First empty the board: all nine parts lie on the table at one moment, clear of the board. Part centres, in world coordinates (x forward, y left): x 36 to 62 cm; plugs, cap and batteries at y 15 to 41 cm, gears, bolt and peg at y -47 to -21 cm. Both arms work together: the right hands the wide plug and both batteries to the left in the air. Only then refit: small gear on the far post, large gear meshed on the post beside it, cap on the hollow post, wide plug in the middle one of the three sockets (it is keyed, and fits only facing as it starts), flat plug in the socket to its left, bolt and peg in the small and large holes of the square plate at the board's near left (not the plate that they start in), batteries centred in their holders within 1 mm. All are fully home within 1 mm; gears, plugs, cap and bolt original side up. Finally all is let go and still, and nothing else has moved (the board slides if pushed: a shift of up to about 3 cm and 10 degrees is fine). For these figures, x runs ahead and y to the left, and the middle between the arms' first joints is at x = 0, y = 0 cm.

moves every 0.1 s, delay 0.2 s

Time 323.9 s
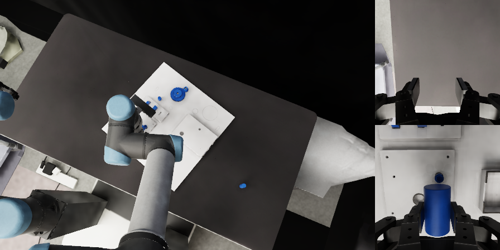C576 R460768309499600499577500436031 L345740338500600500592500462045

R532501477
R517500488
R509500495
R505499498
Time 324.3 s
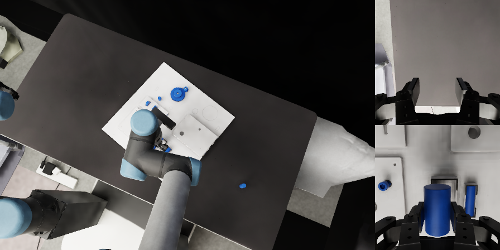C576 R472768300499600500577500436031 L345740338500600500592500462045

R503499499
hold
hold
hold
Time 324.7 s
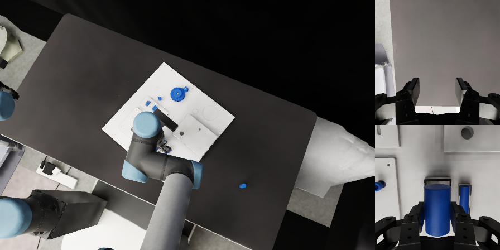C576 R473768300499600500577500436031 L345740338500600500592500462045

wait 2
R499503500
R499506500
R499508500
R499508500
R499508500
R499508500
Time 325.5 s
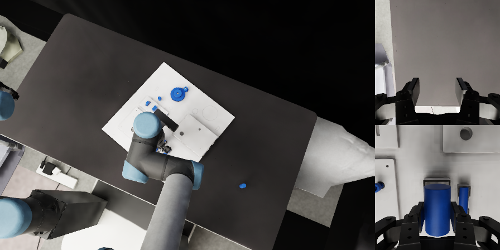C576 R474769300500600500577500436031 L345740338500600500592500462045

R499508499
R499508499
R499508499
R499507500
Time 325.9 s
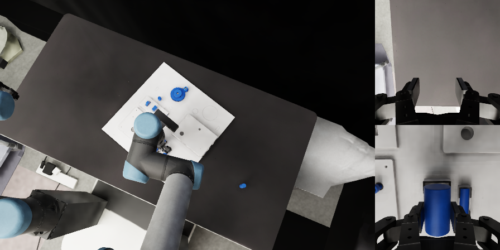C576 R474770300500600500577500436031 L345740338500600500592500462045

R499507500
R499507500
R499507500
R499506500
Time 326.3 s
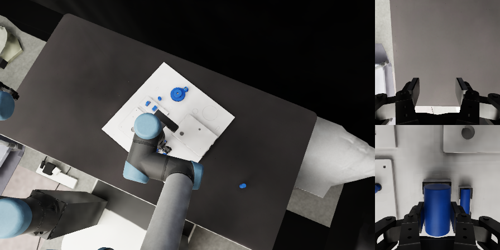C576 R474771300500600500577500436031 L345740338500600500592500462045

R499506500
R499506500
R499506500
R499506500
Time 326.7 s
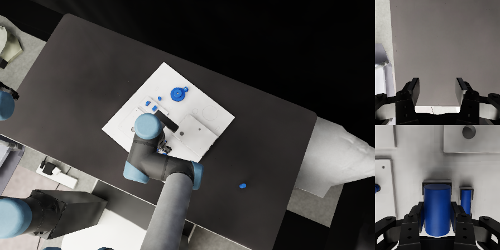C576 R474772300500600500577500436031 L345740338500600500592500462045

R499505500
R499506500
R499506500
R499505500
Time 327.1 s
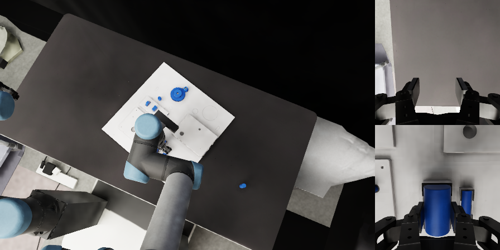C576 R474773300500600500577500436031 L345740338500600500592500462045

R499505500
R499505500
R499505500
R500504500
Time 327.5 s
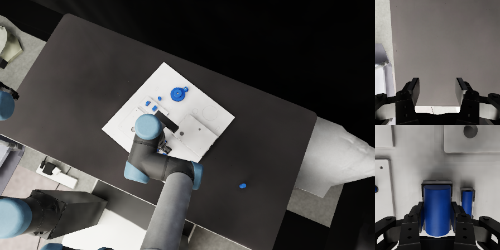C576 R474774300500600500577500436031 L345740338500600500592500462045

R500503500
R500503500
R500502500
hold
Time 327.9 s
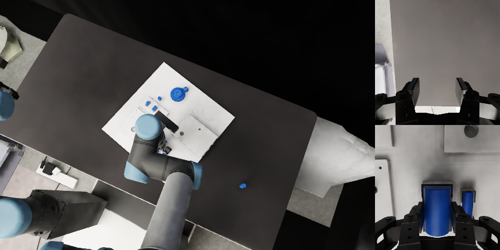C576 R474775300499600500577500436031 L345740338500600500592500462045

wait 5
R499500500499500500514
R499500500499500500510
R500500500499500500510
R500499500500500500510
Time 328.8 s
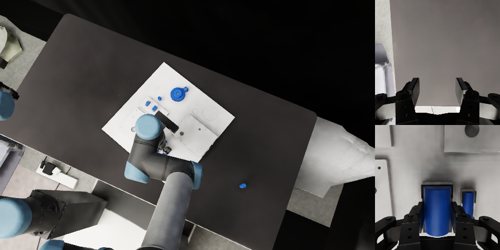C576 R474775300499600499577500436031 L345740338500600500592500462045

R500493500500500500510
R500487501
R500481501
R500477501
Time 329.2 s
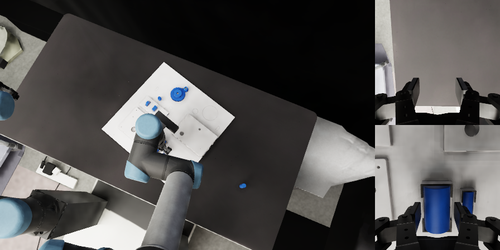C576 R473775300499600499577500436041 L345740338500600500592500462045

R500480501
R500484501
R500488501
R500491501
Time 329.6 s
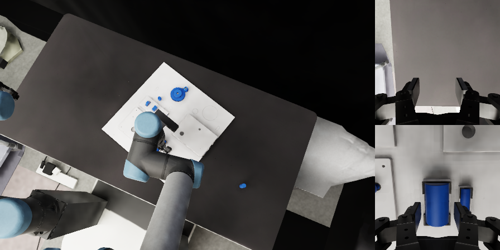C576 R474770300499600498577500436041 L345740338500600500592500462045

R500492501
R500493501
R500493501
R500494501
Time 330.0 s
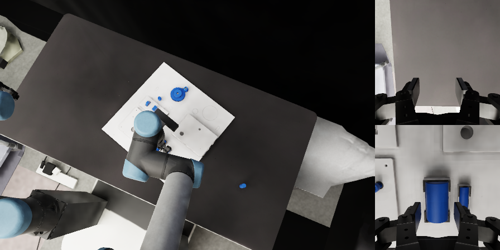C576 R474769300499600498577500436041 L345740338500600500592500462045

R500495501
R500496501
R500497501
R500498501
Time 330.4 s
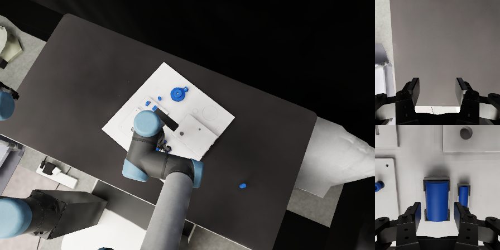C576 R474768300499600498577500436041 L345740338500600500592500462045

hold
hold
hold
hold
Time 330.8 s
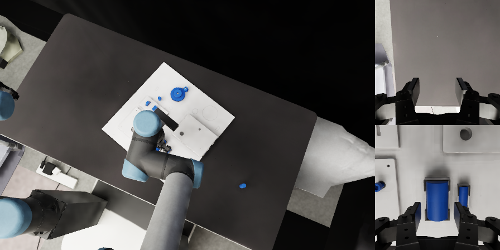C576 R474767300499600499577500436041 L345740338500600500592500462045

hold
R506500500
R524500498
R551499495
R582499489
R611499478
R634499465
R609499467
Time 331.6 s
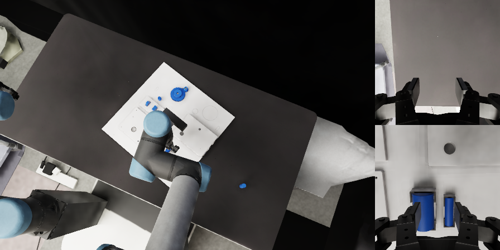C576 R487767299500600500577500436041 L345740338500600500592500462045

R616499454
R618499441
R592500449
R596500437500500500500
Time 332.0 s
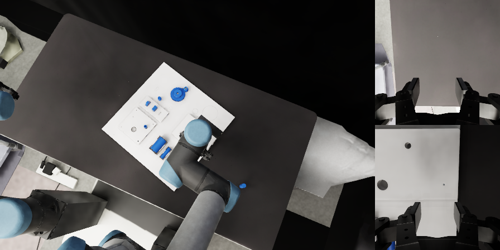C576 R516766291500600500577500436041 L345740338500600500592500462045

R592500429
R588500424
R578500426
R558501439
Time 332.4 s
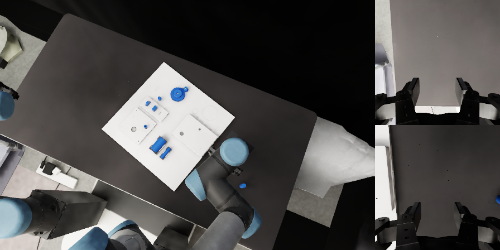C576 R540766276500600500577500436041 L345740338500600500592500462045

R537501457
R521501473
R510501485
R504501492
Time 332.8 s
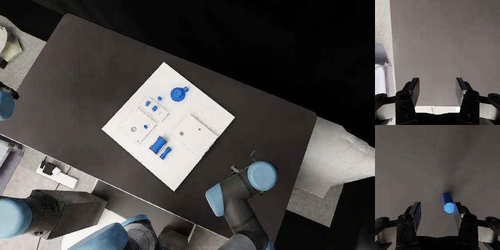C576 R553766263500600500577500436041 L345740338500600500592500462045

R501502495
R500502497
R499501499
hold
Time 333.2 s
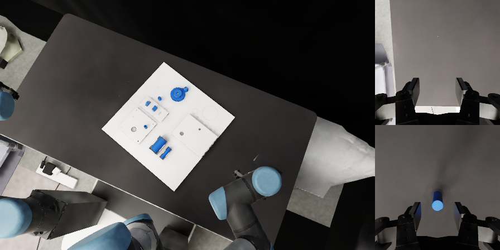C576 R554766261500600500577500436041 L345740338500600500592500462045

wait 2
R499509501
R499525501
R499533501
R500530501
R500522500
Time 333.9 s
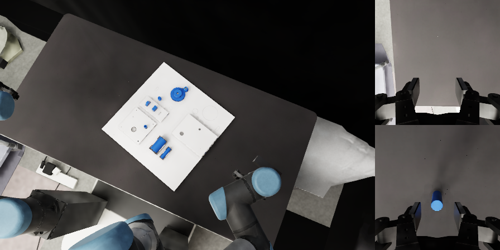C576 R554769261500600500577500436041 L345740338500600500592500462045

R500513500
R500507500
R500504500
R500502500
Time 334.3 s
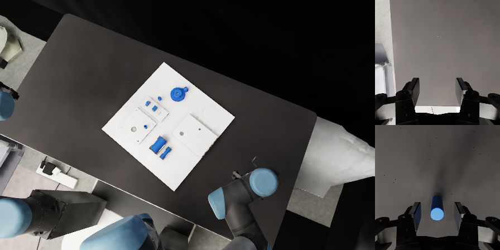C576 R554774261500600500577500436041 L345740338500600500592500462045

hold
hold
hold
hold
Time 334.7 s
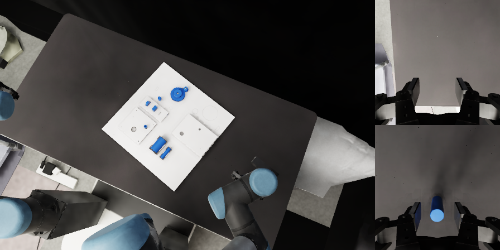C576 R554774261500600500577500436041 L345740338500600500592500462045

R500500500500500500460
R500500500500500500460
R500500500500500500460
hold
R500500500500500500467
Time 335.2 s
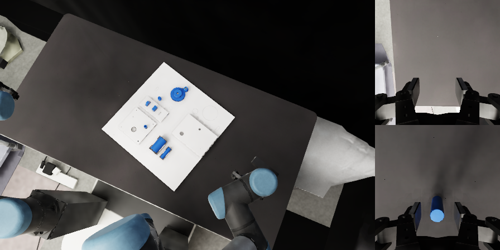C576 R554774261500600500577500436033 L345740338500600500592500462045

R500500500500500500482
R500494500500500500485
R500488500500500500485
R500485500500500500485
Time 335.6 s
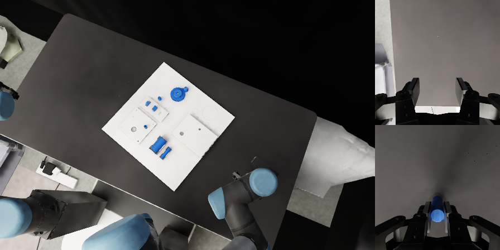C576 R554774261500600500577500436015 L345740338500600500592500462045

R500486501
R501489501
R501492501
R501495501
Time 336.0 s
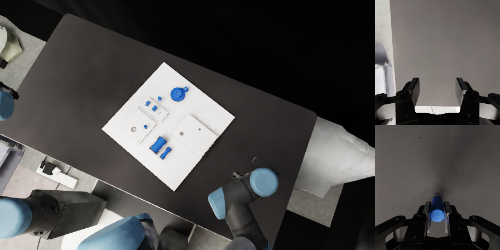C576 R554772261499600499577500436015 L345740338500600500592500462045

R501496501
R501497501
R501498501
hold
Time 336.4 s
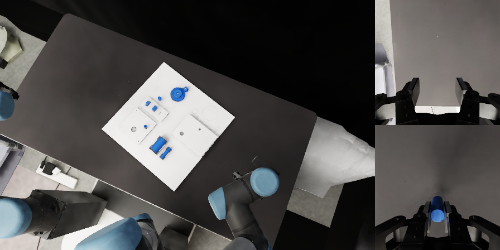C576 R554771261499600500577500436015 L345740338500600500592500462045

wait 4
R498500503
R492499513
R483498527
R470497545
